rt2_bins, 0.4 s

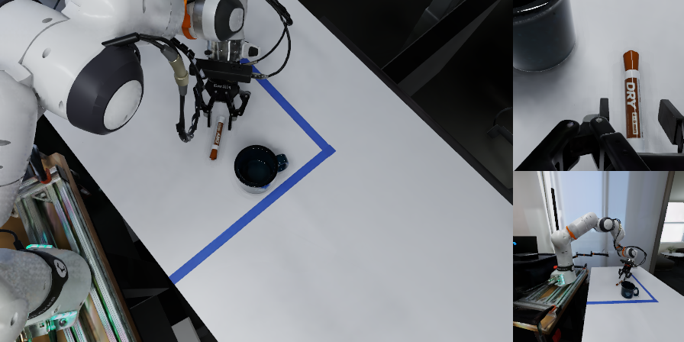R 469 194 43, -42 -56 -72, -80 60 -1, 50. Camera 366 -198 981, 13 24 -96, 88 -47 0

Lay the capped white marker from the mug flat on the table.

0 131 131 158 128 128 128 115
